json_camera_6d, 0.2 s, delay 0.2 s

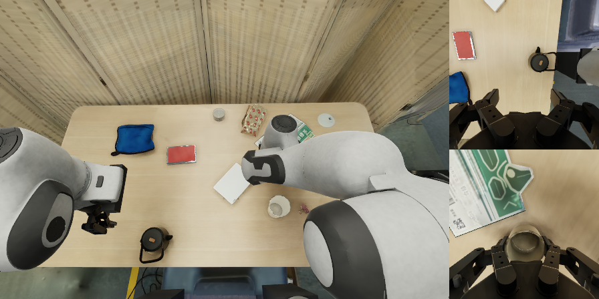R 169 69 906, 2 43 90, 36 84 -41, 53. L -276 141 563, 2 44 90, 3 90 -44, 85. Camera 872, -2 -43 -90
{"right": {"position": [0.169, 0.069, 0.906], "rotation": [0.931, -0.337, 0.141, 0.365, 0.837, -0.408], "gripper": 0.053}, "left": {"position": [-0.276, 0.141, 0.563], "rotation": [0.999, -0.038, -0.003, 0.033, 0.898, -0.438], "gripper": 0.085}}

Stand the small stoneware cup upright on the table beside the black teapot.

{"right": {"position": [0.169, 0.067, 0.910], "rotation": [0.934, -0.328, 0.140, 0.356, 0.837, -0.416], "gripper": 0.013}, "left": {"position": [-0.276, 0.141, 0.563], "rotation": [0.999, -0.038, -0.003, 0.033, 0.898, -0.438], "gripper": 0.085}}
